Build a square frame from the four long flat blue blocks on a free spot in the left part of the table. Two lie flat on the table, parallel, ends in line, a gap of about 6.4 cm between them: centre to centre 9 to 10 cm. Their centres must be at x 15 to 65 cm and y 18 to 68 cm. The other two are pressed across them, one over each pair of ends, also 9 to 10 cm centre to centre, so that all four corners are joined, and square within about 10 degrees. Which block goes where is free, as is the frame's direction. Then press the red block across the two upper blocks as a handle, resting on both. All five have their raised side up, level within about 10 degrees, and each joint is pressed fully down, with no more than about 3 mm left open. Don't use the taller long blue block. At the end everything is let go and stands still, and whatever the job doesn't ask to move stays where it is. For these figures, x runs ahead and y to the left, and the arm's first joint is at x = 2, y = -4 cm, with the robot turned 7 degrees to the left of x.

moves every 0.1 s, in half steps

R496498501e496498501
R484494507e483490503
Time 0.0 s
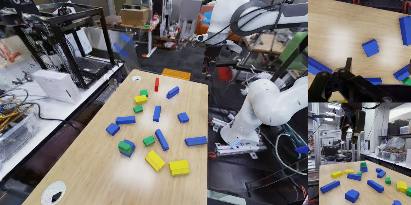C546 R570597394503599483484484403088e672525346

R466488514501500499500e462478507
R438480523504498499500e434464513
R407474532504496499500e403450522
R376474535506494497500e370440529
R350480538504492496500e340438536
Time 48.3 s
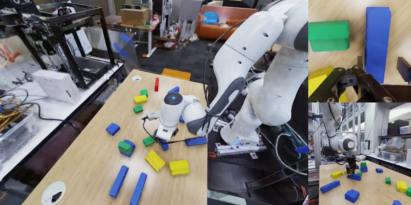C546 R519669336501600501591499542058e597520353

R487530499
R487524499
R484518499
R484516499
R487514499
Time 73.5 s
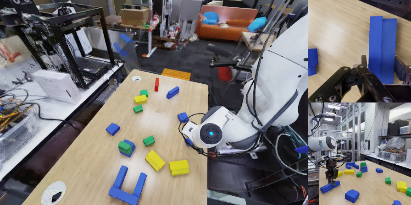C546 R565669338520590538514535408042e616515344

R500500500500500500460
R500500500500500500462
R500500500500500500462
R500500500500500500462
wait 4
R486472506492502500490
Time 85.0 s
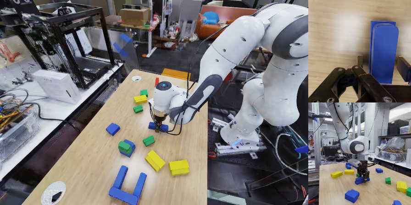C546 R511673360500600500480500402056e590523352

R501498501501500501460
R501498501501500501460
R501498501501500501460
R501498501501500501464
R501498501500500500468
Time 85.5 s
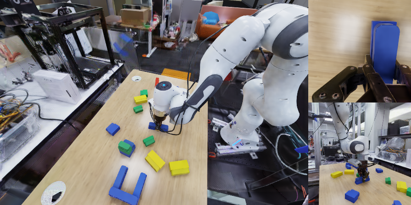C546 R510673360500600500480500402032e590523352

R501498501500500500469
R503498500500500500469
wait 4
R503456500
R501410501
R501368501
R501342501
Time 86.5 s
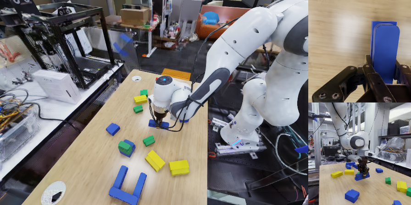C546 R511662360501600500480500402032e598520353

R493338484
R486346469
R471392444500502500490
R461434422
R453470411501504499490
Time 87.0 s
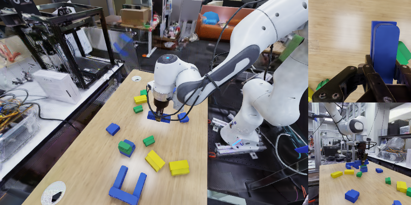C546 R508638353499600500479499402032e613515353

R447494406
R441506406
R436512406500504497490
R446514432
R446516432
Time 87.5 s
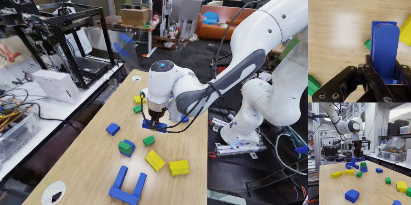C546 R502636337498600500477500403032e609516350

R444514428500502494490
R439514414499504496490
R447514428
R446516424
R446516421
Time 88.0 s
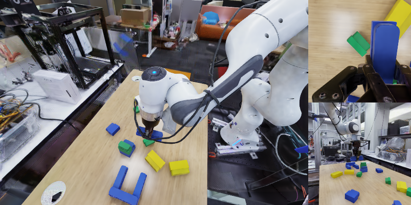C546 R496636326498600500475499403032e603518347

R440514410500502494490
R449516427
R447518423501502496490
R444518420500504497490
R439518408
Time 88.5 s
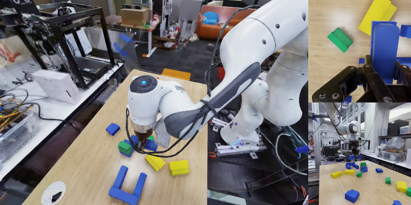C546 R490636313498600500473500404032e596521343

R450518425
R450528423
R447536420500502494490
R444542411500504494490
R447568420
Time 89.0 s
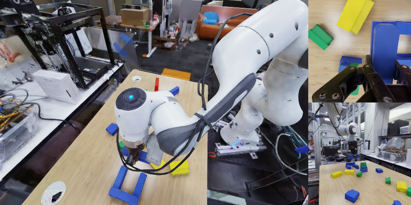C546 R484637301499600500471500404032e588526339

R454592432
R463604449
R466588463
R469580472
R472570475
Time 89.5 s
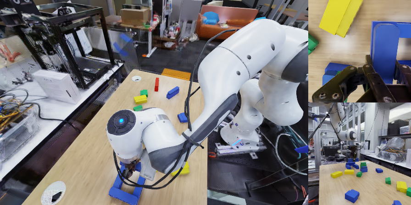C546 R481650295502600501470502405032e580532336

R474564478
R479560479
R479556479
R480550480
R480546480
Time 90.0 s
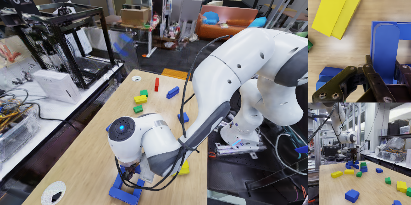C546 R481656295502600501470502405032e577535335

R481544482
R481544482
R481544482
R481540482
R481534482
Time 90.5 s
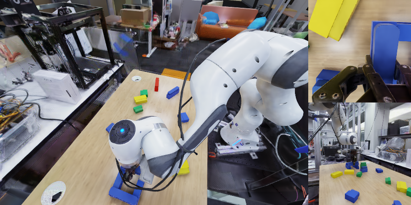C546 R481659295502600501470502405032e576536334

R481528482
R481526482
R481524482
R484524485
R487518490
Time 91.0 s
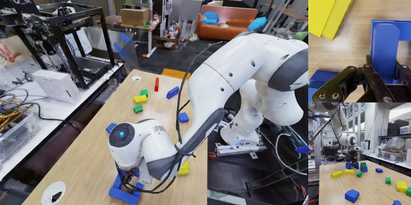C546 R479662293501600500471501404032e574538333

R493510496
R496502501
R500496503
R501494504
R503494503
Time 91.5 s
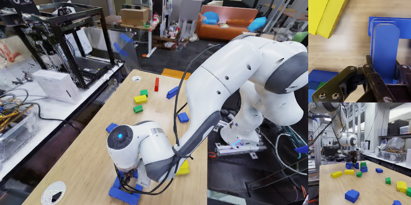C546 R478663292500600500470500404032e573539333

R506496503
R506496503
R507496501
R507496501
R507496501
R507496501
R506496503
R506496503
R507498501
R507498501
R507500501
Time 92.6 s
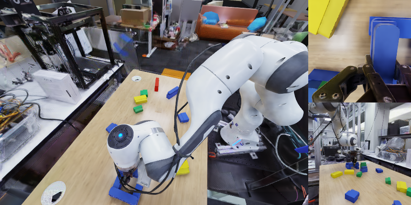C546 R478663293500600500470500404032e573539333

R504500501
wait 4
R499504499
R497506497
R497510497
R497512497
R497516497
R496518499
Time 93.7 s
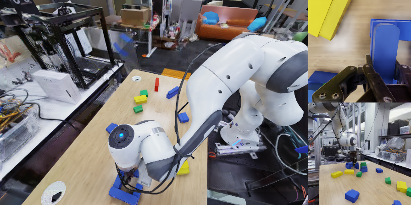C546 R479663293501600500470500405032e574539333

R494522497
R493528496
R490526496
R491530494
R491536494
R490536493
R491542494
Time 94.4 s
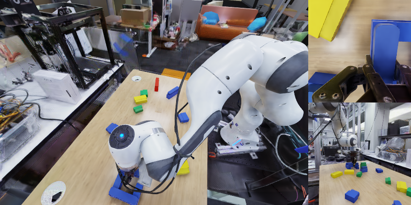C546 R479664293501600500470501405032e573539333

R491548494
R491546494
R493546496
R494544497
R493542499
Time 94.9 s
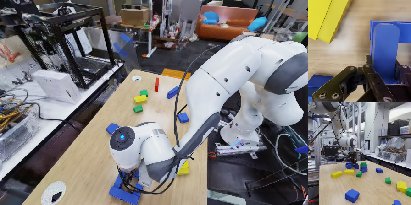C546 R480666293501600500470501405032e573540333

R489534497
R486524494
R486518494
R486516494
R486516494
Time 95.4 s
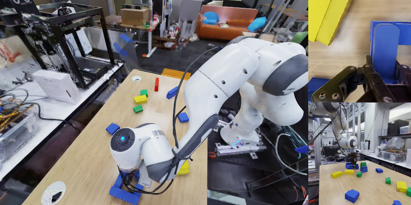C546 R480668293502600500470501405032e572540332

R486516494500500503526
R486516494500500503526
R486516494500500503526
R487512496500500503519
R489504497500500503510
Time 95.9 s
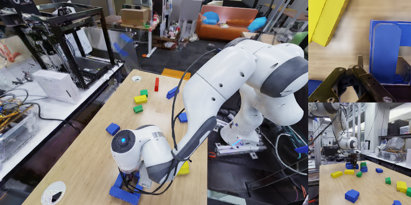C546 R479671293501600500470500405058e571542332

R490496499
R493494499
R497494500
hold
hold
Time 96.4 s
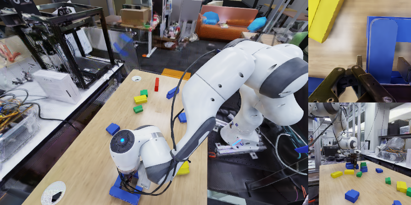C546 R478670292500600500470500405059e571542332

R503500503
R503500503
R503500503
R504452501
R504406501
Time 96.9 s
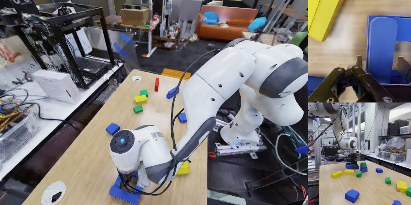C546 R477669292499600500470500405059e572541332

R507364513500496497500
R514336523500494497500
R524362549500486497500
R532400573499478496500
R539438594497472494500
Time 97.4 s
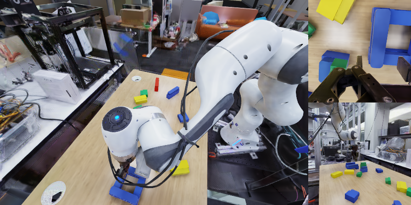C546 R475646298498600501476501403059e579533336

R545472603499470493500
R549488604497468494500
R550492600497468494500
R543492570496476496500
R539490566493474499500
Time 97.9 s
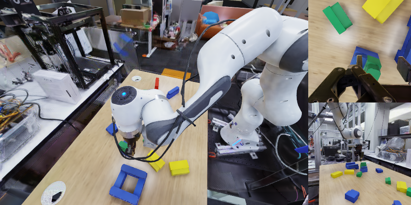C546 R479645316501600503490503401059e583528342

R536490569494472500500
R537492582493470501500
R532492565493476501500
R533490569493476501500
R532490570493474501500
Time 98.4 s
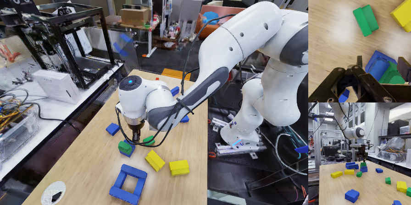C546 R482645331501600503506503400059e587525347

R533490580493470501500
R529490562492476503500
R530492566492476503500
R532492568493474504500
R532492579494470503500
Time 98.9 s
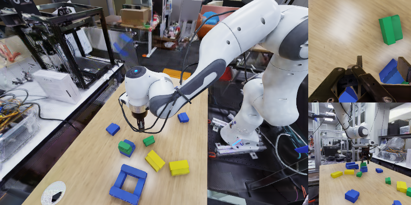C546 R485645345502600503521502402059e590523350

R529490562494476503500
R529490565494476503500
R529490568493474504500
R530492578493470504500
R526492559493476504500
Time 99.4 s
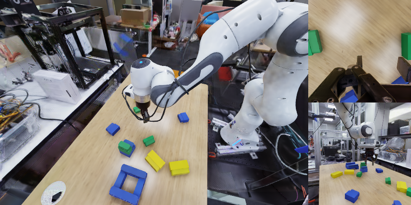C546 R488644360502600503535502406059e592522354

R526492565493476504500
R526492565493474504500
R526492576493470504500
R523490559493476504500
R524490563494476506500
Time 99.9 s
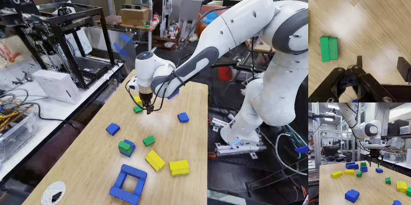C546 R491644374502600502548501412059e594522357

R523490565494474506500
R526492576496470504500
R522492558496476504500
R520492562494476506500
R520492565493474504500
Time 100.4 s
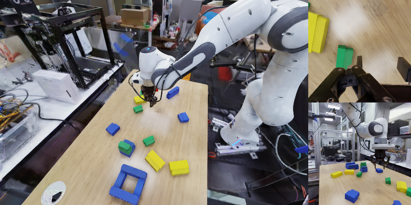C546 R494644388502600502560500420059e594522360

R520492576493470504500
R516492561494476506500
R515494565494476506500
R512494568494474506500
R510494578494470506500
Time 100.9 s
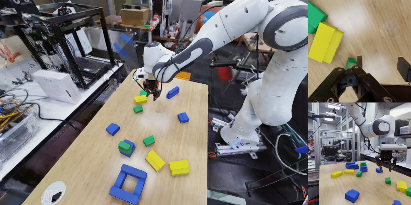C546 R498644402502600502571500430059e595522363

R505494561496476504500
R503496568496476504500
R502500569494474503500
R503502582494470503500
R502502566494476503500
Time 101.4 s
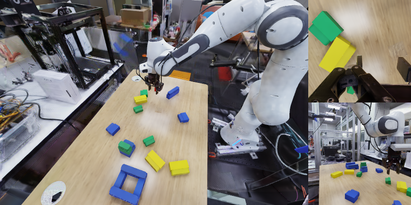C546 R501643416501600503581501441059e595522367

R502502569494476503500
R503502571493474501500
R505500581493470501500
R502500564493476501500
R503500568493476501500
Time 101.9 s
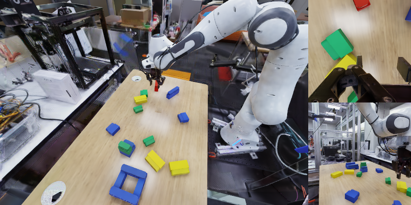C546 R503643431501600503588501453059e593524372

R505500569493474501500
R508500581492470500500
R505500564492476500500
R503500568493476501500
R502502572493474501500
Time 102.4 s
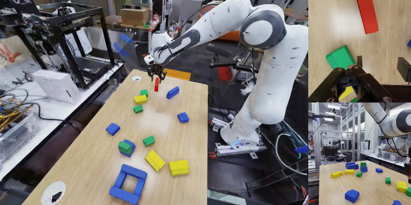C546 R506643445501600503594500467059e591527377

R505502581493470501500
R502502564492476503500
R503504568492476503500
R500508571492474503500
R502508575492472503500
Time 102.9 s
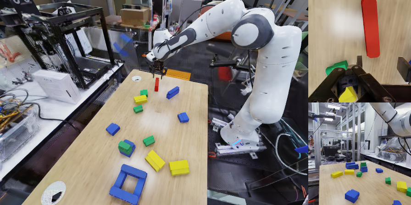C546 R509644459501600503598499481059e589530382

R499508564492476503500
R496524544492482503500
R490534524492488503500
R487540510492490503500
R486538506493492504500
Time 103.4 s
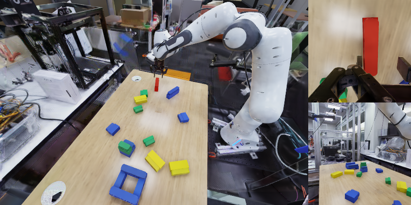C546 R511648467503600503599497489059e587535387

R486530506492492506500
R486524509493494507500
R486520509494494509500
R486520509494494509500
R484520507494496509500
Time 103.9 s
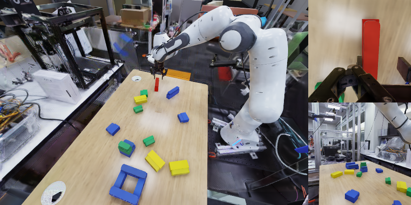C546 R511653468504600502600496491058e585537389

R483518509496496510500
R483514506496496510500
R482508504496496510500
R482504502496496510500
R482502502496496510500
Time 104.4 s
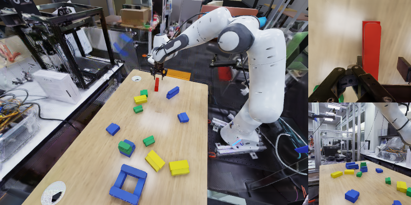C546 R511655469504600502600496491058e585538390

R483502500496498510500
R483502500494498509500
R487502502496498507500
R492502503
R496502501
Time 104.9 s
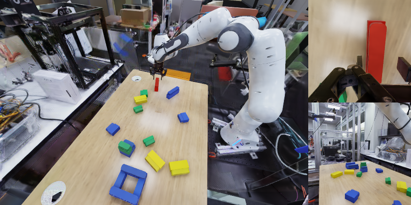C546 R509655469500600500600500493058e585539391

hold
hold
hold
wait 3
R501520499
R500538497
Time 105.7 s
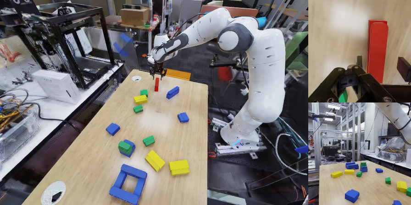C546 R509656469500600500600500493058e585539392

R501550496
R500544494
R501540493
R501532493
R501526493
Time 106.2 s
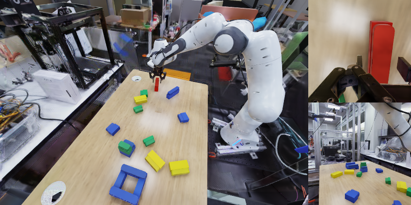C546 R509663469500600500600500493058e583542393

R503522494
R504522493
R504520493
R503522491
R503520491
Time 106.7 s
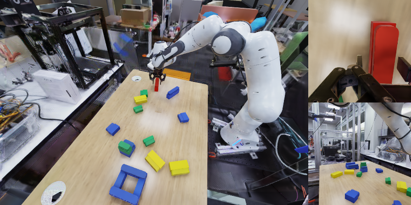C546 R509667469500600500600500493058e582544394

R504514493
R504508493
R504502493
R504500493
R504500493
R504500493
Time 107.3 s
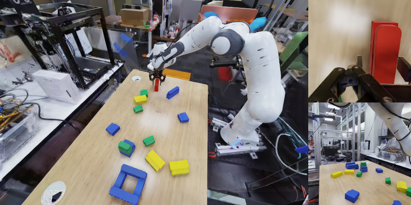C546 R509669468500600500600500493058e581545395

R506500494
R504498496
R503496497
R503494497
R501494499
R501494499
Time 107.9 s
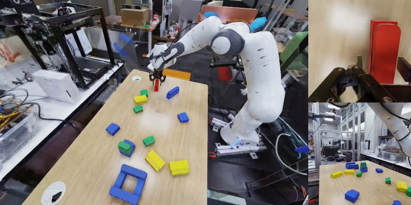C546 R509669468500600500600500493058e581544395

R501494499
R501496499
hold
hold
hold
hold
